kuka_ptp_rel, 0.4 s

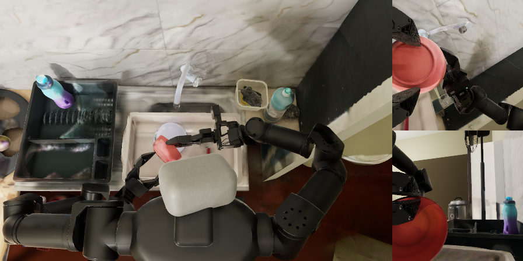R joints -67 -43 98 -98 -139 33 32, 306 103 216, -14 99 6, -3 6 -100, 4. L joints -7 76 -76 -113 -17 -37 54, 255 133 168, 68 -71 18, -54 -66 -53, 70. Camera 28 -10 1215, 31 1 -95, 1 -100 -1

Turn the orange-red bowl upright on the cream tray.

R: PTP_REL {A1 0.07, A2 -0.05, A3 0.08, A4 -0.17, A5 0.07, A6 -0.10, A7 -0.03}
R: GRIP(0.0)
L: PTP_REL {A1 -0.01, A2 -0.03, A3 0.02, A4 0.01, A5 0.04, A6 0.09, A7 0.26}
L: GRIP(92.4)
